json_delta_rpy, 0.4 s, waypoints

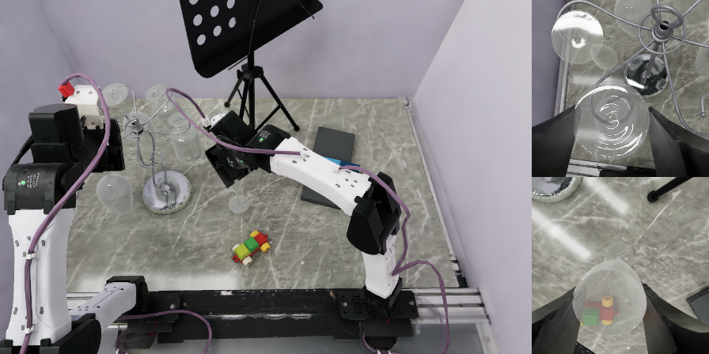R 303 68 198, 45 38 -81, 65 -76 0, 53. L 247 331 368, 81 13 -58, 8 -99 -11, 69. Camera -180 5 966, 52 -3 -85, -2 -100 2

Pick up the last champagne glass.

{"right": {"position": {"x": 0.0, "y": -1.3, "z": 4.2}, "rotation": {"roll": 0.3, "pitch": -0.6, "yaw": 0.0}, "grip": 0.38}, "left": {"position": {"x": 1.3, "y": -7.7, "z": -6.8}, "rotation": {"roll": 0.9, "pitch": -6.1, "yaw": 0.8}, "grip": 0.59}}
